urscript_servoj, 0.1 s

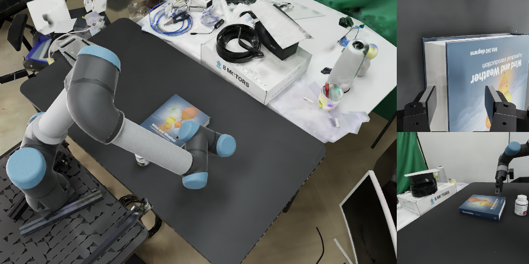R joints -230 -51 98 -98 -64 120, 492 -206 67, -2 72 -70, -1 70 72, 46. Camera -21 -758 1310, 40 37 -84, 67 -74 -1
servoj([-4.0119, -0.8884, 1.7093, -1.7150, -1.1108, 2.0875])
rq_move(118)

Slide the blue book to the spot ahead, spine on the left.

servoj([-4.0462, -0.6573, 1.4104, -1.2825, -0.9999, 1.8750])
rq_move(146)
